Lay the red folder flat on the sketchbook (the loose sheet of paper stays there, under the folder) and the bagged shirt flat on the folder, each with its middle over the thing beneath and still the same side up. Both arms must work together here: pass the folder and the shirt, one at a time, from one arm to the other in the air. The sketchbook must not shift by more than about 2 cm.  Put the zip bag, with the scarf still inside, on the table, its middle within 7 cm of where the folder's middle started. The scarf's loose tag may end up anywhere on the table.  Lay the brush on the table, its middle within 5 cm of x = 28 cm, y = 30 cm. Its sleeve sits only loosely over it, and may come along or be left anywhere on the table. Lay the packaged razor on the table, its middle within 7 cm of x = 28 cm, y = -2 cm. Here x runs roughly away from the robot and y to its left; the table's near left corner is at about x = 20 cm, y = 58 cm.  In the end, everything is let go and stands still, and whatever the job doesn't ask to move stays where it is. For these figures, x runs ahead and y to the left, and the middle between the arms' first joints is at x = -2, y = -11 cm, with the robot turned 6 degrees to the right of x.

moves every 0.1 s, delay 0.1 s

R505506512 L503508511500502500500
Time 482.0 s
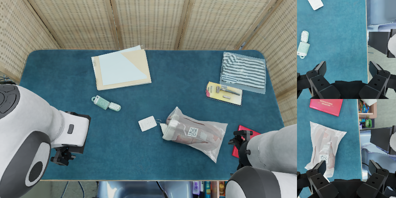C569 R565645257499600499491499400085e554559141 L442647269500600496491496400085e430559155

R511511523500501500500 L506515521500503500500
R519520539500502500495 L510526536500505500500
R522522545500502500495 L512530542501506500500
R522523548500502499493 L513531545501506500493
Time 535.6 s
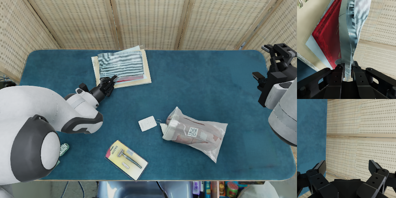C569 R587620332487550586492413549085e553552183 L459704358559519578496404527011e429586256

L500502499
hold
hold
hold
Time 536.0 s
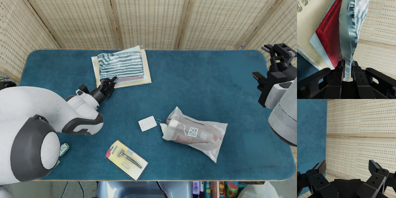C569 R587620332487550586492413549085e553552183 L459705357558519579496403526011e429586256

hold
L501501496
L501502491
L502502487
L501500487
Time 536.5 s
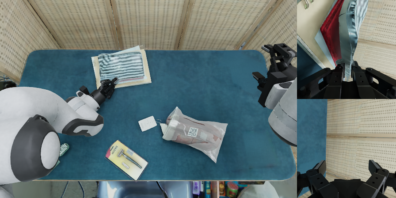C569 R587620332487550586492413549085e553552183 L459706355559519579496404526011e429586256

L501499493
L500499498
hold
hold
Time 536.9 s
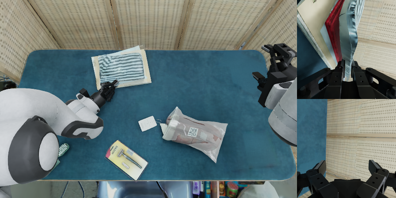C569 R587620332487550586492413549085e553552183 L459706353559518579496403526011e429585255

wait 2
L500499500500500500526
L500499500500500500526
L500499500500500500525
L500500500500500500517
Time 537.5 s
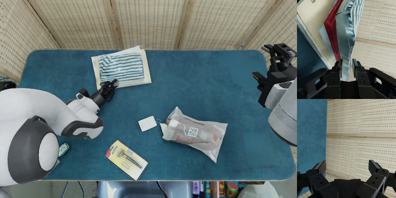C569 R587620332487550586492413549085e553552183 L459705353558518579496403526025e429585255

L500500499500500500508
hold
hold
hold
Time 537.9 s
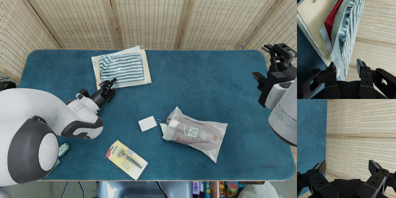C569 R587620332487550586492413549085e553552183 L459705353558518579496403526037e429585255

hold
hold
hold
hold
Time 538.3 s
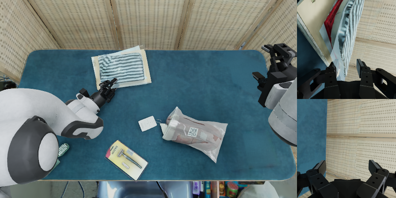C569 R587620332487550586492413549085e553552183 L459705353558518579496403526037e429585255

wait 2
L500501501492500499500
L500501502484500498500
L501500503480501498500
L501499504481501497500
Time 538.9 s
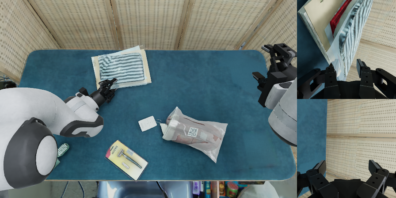C569 R587620332487550586492413549085e553552183 L459706353559528576493408540037e430583253

L500504502481501497500
L499503502481501498500
L501500496489501499500
L503500489497501500500
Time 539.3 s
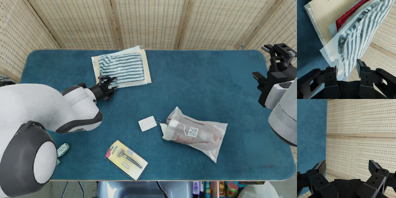C569 R587620332487550586492413549085e553552183 L459706354561544566490422561037e431580251

L503502479
L502501477
L504489474
L505482470
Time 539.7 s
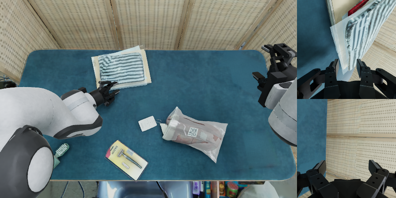C569 R587620332487550586492413549085e553552183 L461706346561545565490423563037e432577248

L512478471502505499500
L518480475504511498500
L525490482505517496500
L527496487506520495500
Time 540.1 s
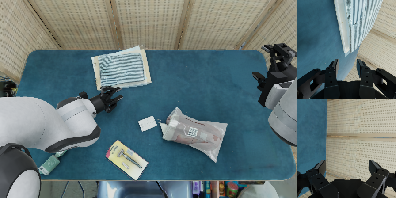C569 R587620332487550586492413549085e553552183 L467698334569541560496420560037e432570241

L529498489507522494500
L529499489507522495500
L529498489507522496500
L529497489507522496500
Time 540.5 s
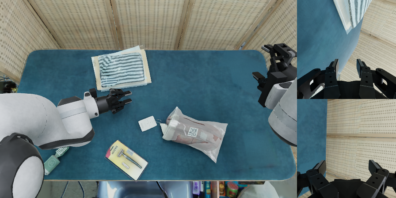C569 R587620332487550586492413549085e553552183 L480696328587530539507414550037e431574245

L529498489506522495500
L529500488506522495500
L529499489507522496500
L529499489507521496500
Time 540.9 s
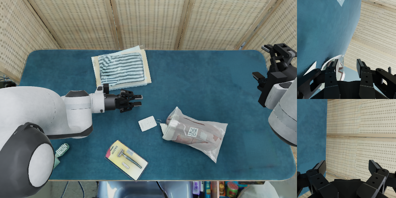C569 R587620332487550586492413549085e553552183 L493694323597520511515408537037e431580251

L528499488507522496495
L528501486507522496495
L526504485505518497500
L526506482504514498500
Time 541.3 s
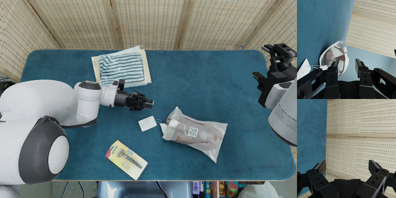C569 R587620332487550586492413549085e553552183 L506693317597514482517404521032e434588257

L524509478502507499500
L523510477
L517509481
L512507485
